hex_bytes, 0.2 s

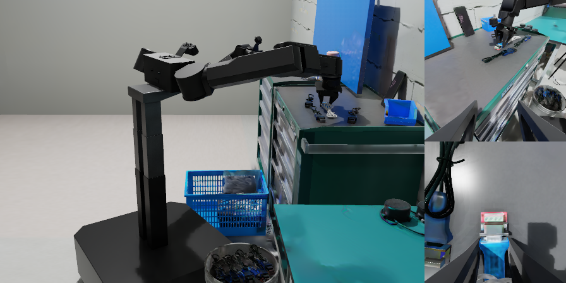R 479 494 1818, 2 94 35, 100 0 -6, 32. L 258 386 2134, 60 31 -74, -78 0 -63, 48. Base. Camera 509, 0 34 94, 100 0 0

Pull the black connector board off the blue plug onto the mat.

8017A57C78647DE7FCE6B80C7DA8BC7C97DB82B85C800800800
